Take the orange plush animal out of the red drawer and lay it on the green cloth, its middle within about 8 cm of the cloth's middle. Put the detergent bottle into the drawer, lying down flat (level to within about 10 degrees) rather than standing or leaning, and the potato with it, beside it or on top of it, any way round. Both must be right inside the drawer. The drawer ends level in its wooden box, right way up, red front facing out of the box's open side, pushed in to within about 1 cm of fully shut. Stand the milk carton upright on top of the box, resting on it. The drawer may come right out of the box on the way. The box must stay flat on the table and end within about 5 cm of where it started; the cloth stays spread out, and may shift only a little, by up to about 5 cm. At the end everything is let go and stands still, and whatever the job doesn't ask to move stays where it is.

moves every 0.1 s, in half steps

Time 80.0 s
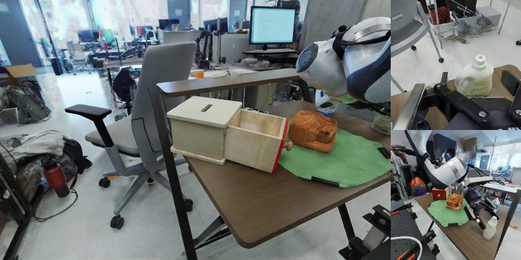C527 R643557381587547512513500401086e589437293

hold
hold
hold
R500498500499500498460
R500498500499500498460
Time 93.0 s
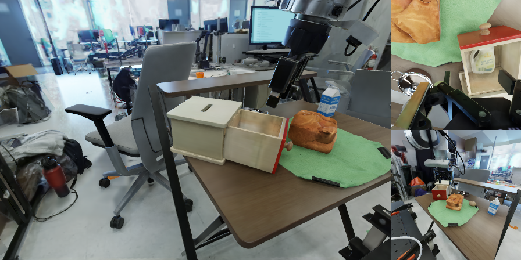C527 R548539358481598511439497421079e603403273

R557510558491536495500
R545510559494532496500
R546510567493534494500
R547514574493536494500
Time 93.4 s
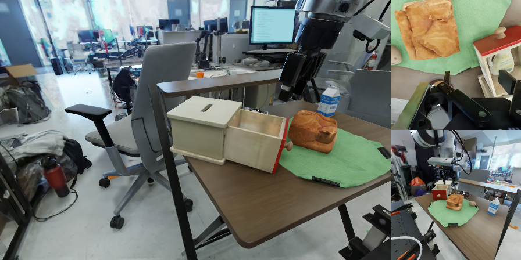C527 R559538364486598510426496433079e604403274

R541516571493532494500
R544518577493534494500
R547520580493536494500
R540520574493532494500
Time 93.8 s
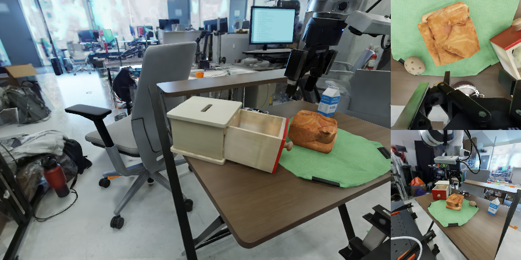C527 R568538372490599508414496449079e604405276

R546522578493532494500
R550526581492534492500
R546528576493532494500
R546542578493532494500
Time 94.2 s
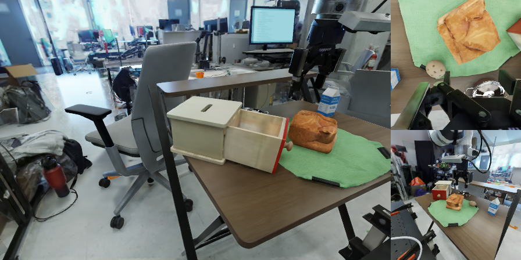C527 R577538380494600506407497465079e603409280

R546556578493532494500
R546566578491532495500
R540576572492528497500
R530578565495522498500
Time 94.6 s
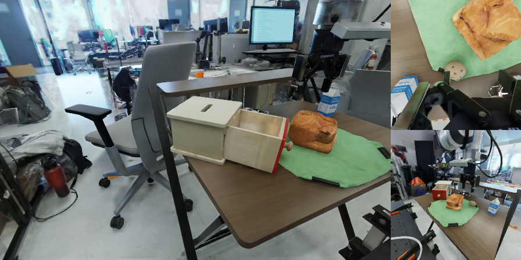C527 R585544387499600503402499480079e603415286

R517574556496518500500
R508566549496514500500
R501558543496512502500
R496544536499508503500
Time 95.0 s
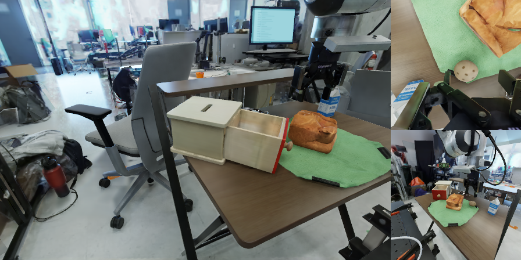C527 R589551391501600501401501487079e602421291

R494540533499506503500
R495538528500506504500
R497538528500506504500
R498540527498504505500
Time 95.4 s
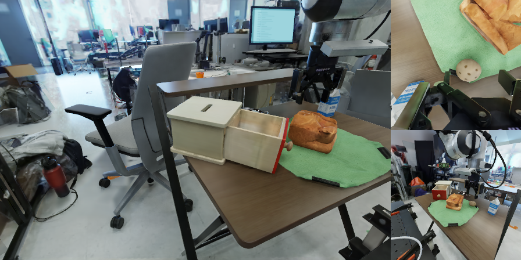C527 R590553392501600501401502490079e601423293

R498542527497504503500
R498540527497504503500
R493536525
R490532522
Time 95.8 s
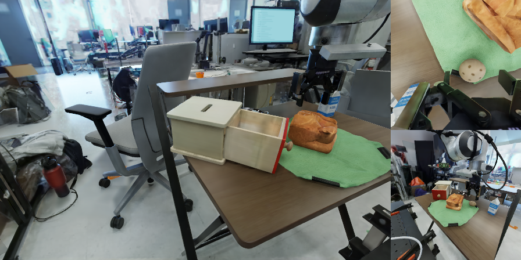C527 R591555394502600500400502491079e601426294

R489528520
R490524517
R492522517
R493514514
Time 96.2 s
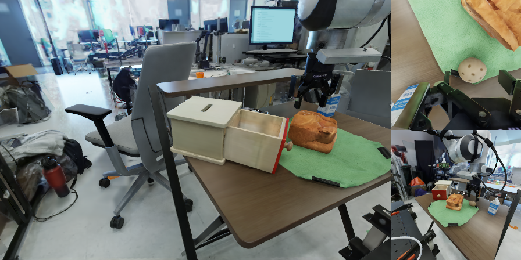C527 R590558395501600499400501493079e601428296

R493506509
R495500504
R496496502
R499494498
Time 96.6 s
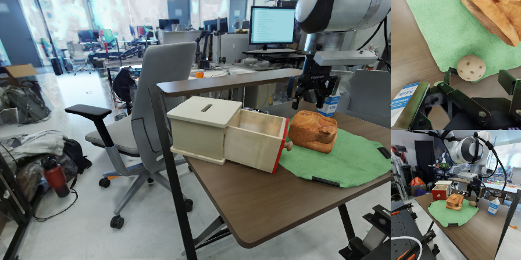C527 R590559396500600499400500492079e601430297

R500496496
R502498495
R502498495
R502498495
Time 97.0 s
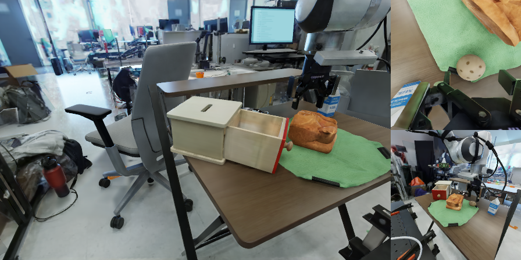C527 R590559397500600499400500492079e601430297

R502498495
R502498495
R500498496
R501514497
R499526498
R500536500
R502540504
R501540508
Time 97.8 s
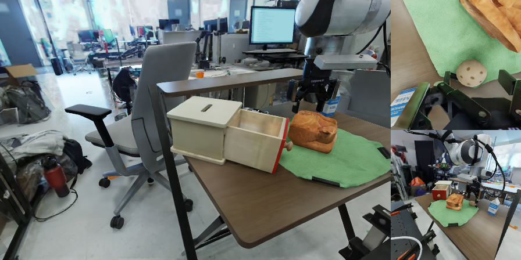C527 R590562395500600497400499492079e601431298

R502536514
R499532518506500499500
R498530520506500499500
R496530521506500499500
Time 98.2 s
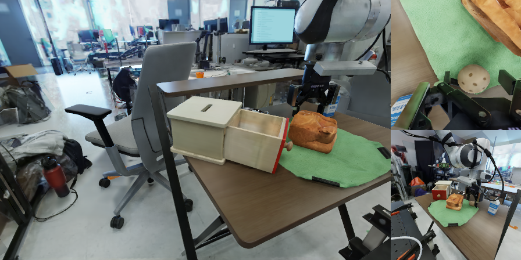C527 R590565394500600497400499492079e601433298

R497528523506500499500
R497522523506500499500
R499518522506500499500
R499512522506500499500
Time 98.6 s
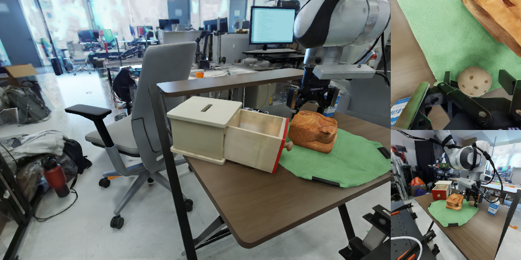C527 R590567394500600497400499492079e601434299

R499510522506500499500
R497510523506500499500
R496510521
R497510519
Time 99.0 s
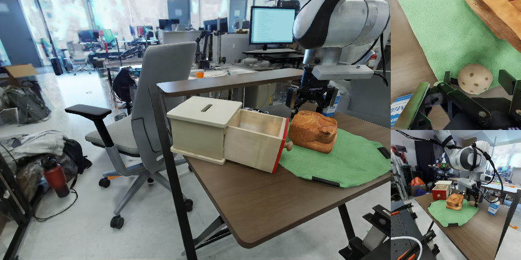C527 R590568396500600499400500492079e601435299

R498508512
R499506507
hold
hold
